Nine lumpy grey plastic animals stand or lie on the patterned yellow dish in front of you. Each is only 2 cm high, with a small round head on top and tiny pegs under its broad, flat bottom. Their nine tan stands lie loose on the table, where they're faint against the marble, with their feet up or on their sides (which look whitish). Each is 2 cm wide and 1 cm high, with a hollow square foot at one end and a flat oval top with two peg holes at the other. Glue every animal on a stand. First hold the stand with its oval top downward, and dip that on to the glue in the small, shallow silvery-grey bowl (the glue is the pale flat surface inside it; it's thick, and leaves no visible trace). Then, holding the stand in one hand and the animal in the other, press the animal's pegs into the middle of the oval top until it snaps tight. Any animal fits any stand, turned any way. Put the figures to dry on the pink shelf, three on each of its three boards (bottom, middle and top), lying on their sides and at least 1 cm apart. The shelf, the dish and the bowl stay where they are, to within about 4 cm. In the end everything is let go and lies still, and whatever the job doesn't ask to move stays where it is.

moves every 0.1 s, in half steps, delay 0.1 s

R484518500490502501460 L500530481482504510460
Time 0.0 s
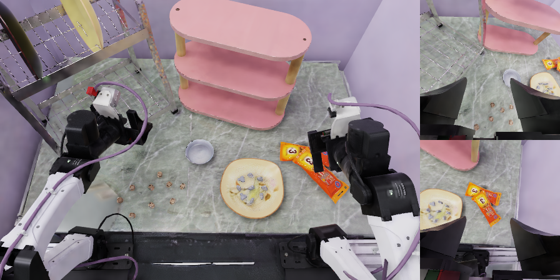C560 R581670345507557582595472511088 L453686375544529585589474463088

R469536497482504503460 L501558461465510523460
R430568500463498503460 L500580439446516539461
R407590499449496504474 L500584427436522552488
R389610498437494499478 L504584420431526559493
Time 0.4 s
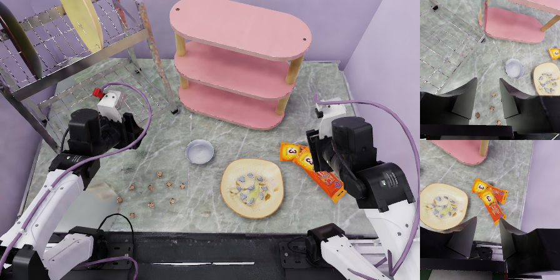C560 R573676345502566575595475520040 L453693371543545578590476464043

R381616495434492497489 L500588416427528563500
R378610493434490497500 L499588413426528565500
R371602492436488501500 L496584414426528565500
R366592493438488506500 L495580415428528564500
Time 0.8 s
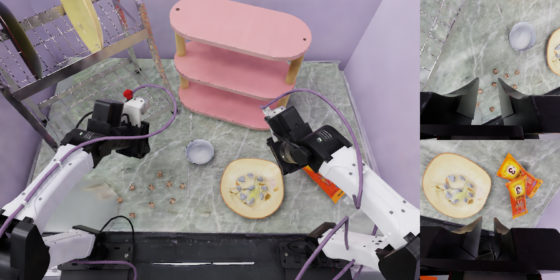C560 R555698346502590543590480538024 L456704362535578552590487458039

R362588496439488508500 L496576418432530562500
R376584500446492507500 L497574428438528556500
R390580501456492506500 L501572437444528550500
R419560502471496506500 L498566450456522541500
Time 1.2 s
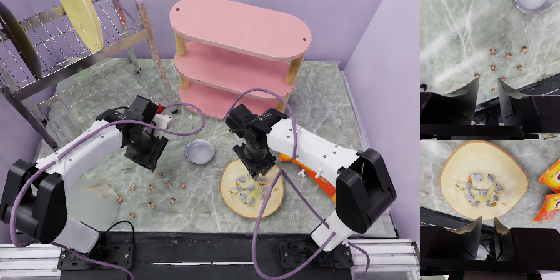C560 R538715345503599510587492549024 L459716353516597518585496448039

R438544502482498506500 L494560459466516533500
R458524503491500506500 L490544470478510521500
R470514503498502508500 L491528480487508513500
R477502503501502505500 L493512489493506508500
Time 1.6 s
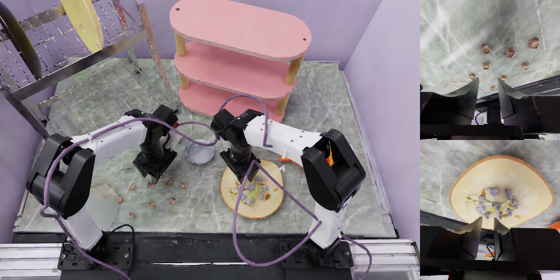C560 R531725345503600499586498552024 L459726349502600501582499442039

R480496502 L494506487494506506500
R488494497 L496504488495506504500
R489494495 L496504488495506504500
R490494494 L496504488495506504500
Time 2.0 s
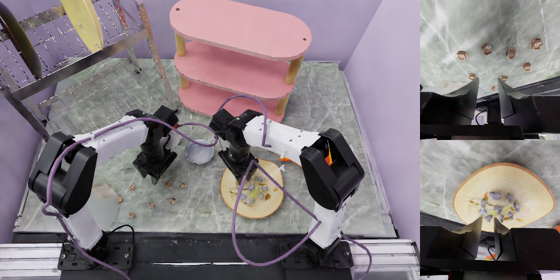C560 R529725346501600500586499552024 L459727348502600501582499442039

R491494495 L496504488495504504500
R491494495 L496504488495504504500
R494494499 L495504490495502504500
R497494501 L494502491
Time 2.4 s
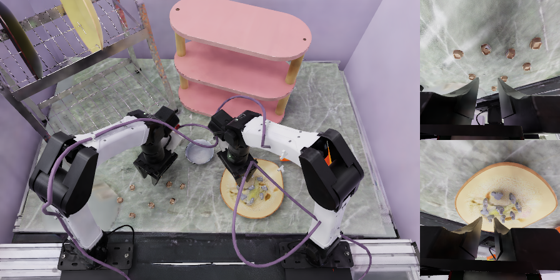C560 R528725346501600500586499551024 L459727348501600500581499441039

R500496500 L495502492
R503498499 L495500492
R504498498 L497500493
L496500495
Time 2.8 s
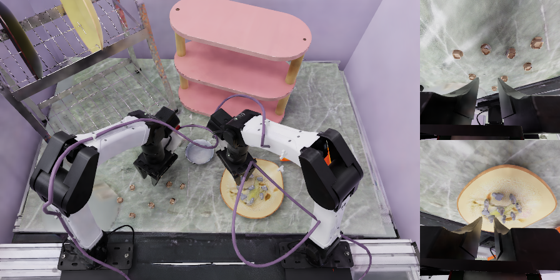C560 R528725346500600500586500551024 L459727348500600500580500440039

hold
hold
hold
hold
